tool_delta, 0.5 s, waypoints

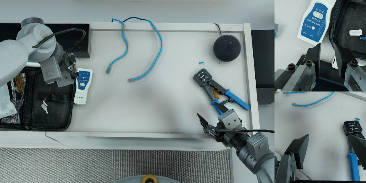R 219 957 204, -44 57 70, 85 0 53, 65. L -227 1014 351, 9 99 7, -96 11 -27, 23. Camera 1091, 0 96 27, 100 0 0

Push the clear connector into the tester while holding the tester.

R515456544508499495486 L499477504508500511498
